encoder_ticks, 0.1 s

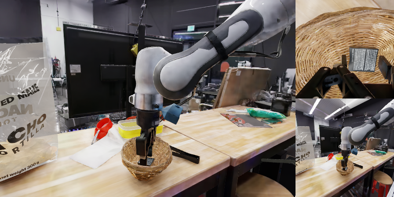R joints 24 -8 15 -137 3 129 0, 372 302 57, 0 0 -100, -60 80 1, 56. Camera -32 604 345, 79 -58 -18, -59 -81 4
2319,1957,2219,495,2079,3520,2048,56

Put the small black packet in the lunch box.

2319,1967,2222,488,2073,3534,2061,56
